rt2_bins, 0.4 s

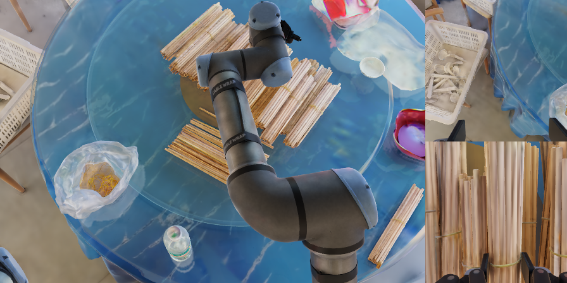R 810 -255 92, 10 -8 -99, -43 -90 3, 38. L 374 455 405, 49 3 -87, 0 -100 -3, 88. Camera 61 -241 1223, 41 8 -91, 19 -98 0

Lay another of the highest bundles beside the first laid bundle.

0 126 130 150 128 128 128 254 128 128 128 128 128 128 0
